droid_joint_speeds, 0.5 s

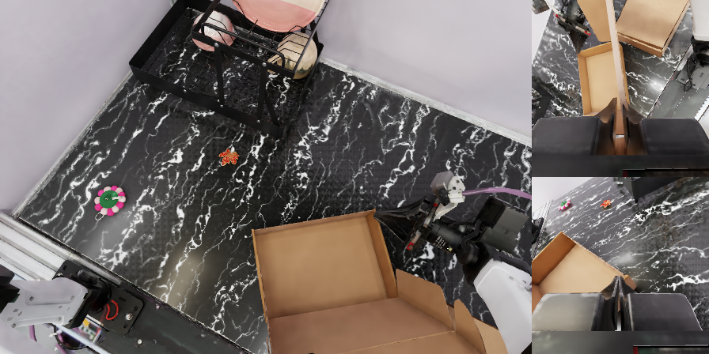R joints 0 118 70 -9 -76 -36, 403 -145 79, 14 97 -20, 92 -20 -34, 0. L joints -88 94 93 -45 -33 -5, 105 -105 257, 56 -57 -60, -82 -46 -33, 8. Camera 146 -20 750, 31 17 -94, 45 -89 -1

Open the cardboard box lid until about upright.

[0.00, 0.00, 0.00, 0.00, 0.00, 0.00, 1.00, -0.06, 0.04, 0.03, -0.01, -0.06, -0.01, 0.92]
